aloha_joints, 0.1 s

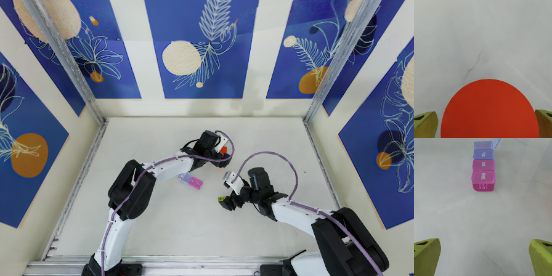R joints 24 83 29 12 -29 -23, 283 -91 79, 39 72 -58, 88 -48 -1, 73. L joints -39 129 96 -9 2 2, 466 -81 85, 56 -49 -67, -65 -76 0, 76. Camera -73 -30 860, 63 1 -78, 0 -100 -1
[-0.684, 2.249, 1.676, -0.158, 0.034, 0.029, 0.82, 0.419, 1.446, 0.511, 0.202, -0.513, -0.409, 0.78]

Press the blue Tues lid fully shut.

[-0.676, 2.089, 1.615, -0.250, 0.020, 0.024, 0.85, 0.419, 1.446, 0.511, 0.202, -0.514, -0.409, 0.79]
